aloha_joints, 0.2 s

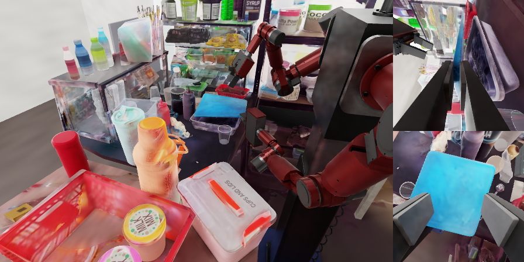R joints 141 -89 58 108 24 -121 -153, 431 -318 227, 45 14 -88, 30 -95 0, 60. L joints -93 -114 155 -47 149 21 -56, 345 -178 118, 54 -84 -5, -5 3 -100, 7. Camera 307 770 675, 22 -79 -57, -96 -26 -1
[-1.630, -1.991, 2.706, -0.815, 2.605, 0.368, -0.982, 0.09, 2.452, -1.549, 1.021, 1.879, 0.415, -2.112, -2.668, 0.78]

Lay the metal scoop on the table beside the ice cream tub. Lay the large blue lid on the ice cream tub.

[-1.651, -2.003, 2.684, -0.802, 2.583, 0.309, -0.976, 0.00, 2.452, -1.549, 1.021, 1.879, 0.415, -2.112, -2.668, 0.78]
